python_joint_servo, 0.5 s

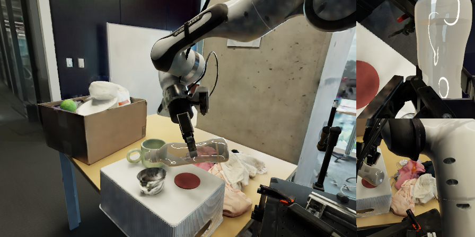R joints 0 47 -10 -77 29 77 -43, 547 48 296, -61 47 -63, -21 68 71, 52. Camera 328 517 557, 48 -82 -30, -85 -52 5
arm.servo_j([0.001, 0.821, -0.176, -1.337, 0.514, 1.348, -0.758])
arm.gripper.move(0.052)

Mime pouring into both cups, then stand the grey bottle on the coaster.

arm.servo_j([-0.087, 0.592, -0.142, -1.675, 0.663, 1.618, -1.197])
arm.gripper.move(0.013)
